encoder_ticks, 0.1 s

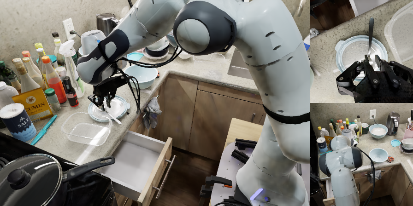R joints 5 36 -12 -99 11 134 9, 667 -66 52, 0 1 -100, 35 94 1, 28. Camera 167 482 674, 32 -69 -65, -91 -42 0
2104,2453,1912,921,2172,3576,2154,28

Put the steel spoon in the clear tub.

2104,2453,1912,921,2172,3576,2156,28
